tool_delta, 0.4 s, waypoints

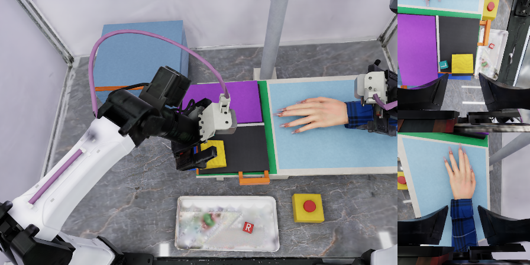R 322 622 349, -63 72 30, 10 -31 95, 80. L -53 624 267, 60 80 4, 8 0 -100, 79. Camera 835, -9 89 44, 100 10 0

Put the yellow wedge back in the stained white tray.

R516499488500501499501 L502498501501500500501
